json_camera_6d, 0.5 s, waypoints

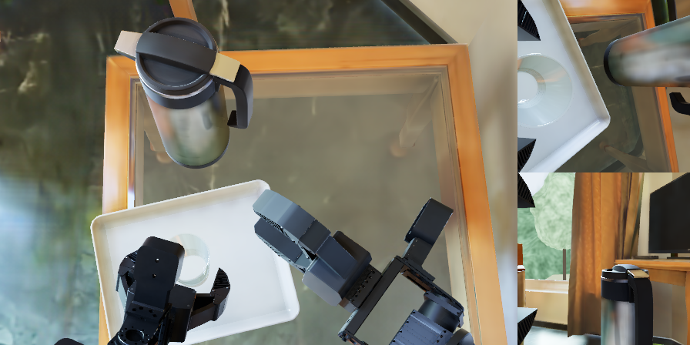R -11 33 789, -79 -59 19, 0 30 95, 94. L -100 122 1009, 19 -40 90, 96 27 -8, 94. Camera 1096, 0 -29 -96
{"right": {"position": [-0.011, 0.033, 0.789], "rotation": [0.619, -0.750, 0.232, 0.003, 0.297, 0.955], "gripper": 0.094}, "left": {"position": [-0.100, 0.122, 1.009], "rotation": [0.213, -0.876, -0.434, 0.958, 0.274, -0.084], "gripper": 0.094}}

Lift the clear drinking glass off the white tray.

{"right": {"position": [-0.011, 0.033, 0.789], "rotation": [0.619, -0.751, 0.231, 0.003, 0.296, 0.955], "gripper": 0.094}, "left": {"position": [-0.100, 0.123, 1.009], "rotation": [0.213, -0.877, -0.431, 0.958, 0.274, -0.085], "gripper": 0.054}}
